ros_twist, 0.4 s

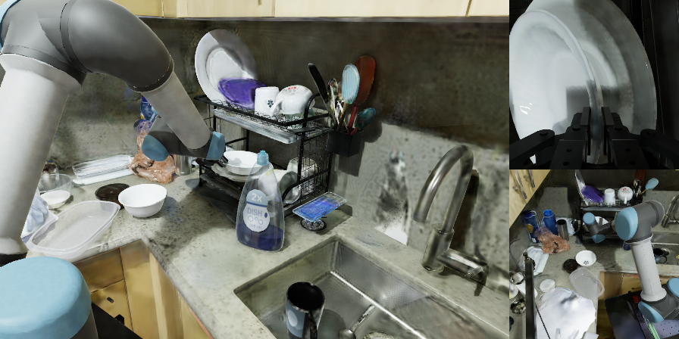R 614 415 124, 64 -11 -76, -75 12 -65, 8. Camera -8 -398 552, 63 66 -41, 73 -68 3

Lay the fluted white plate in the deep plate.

twist: {linear: {x: 0.004, y: -0.001, z: 0.005}, angular: {x: -0.01, y: 0.00, z: 0.00}}
gripper: {position: 0.024}
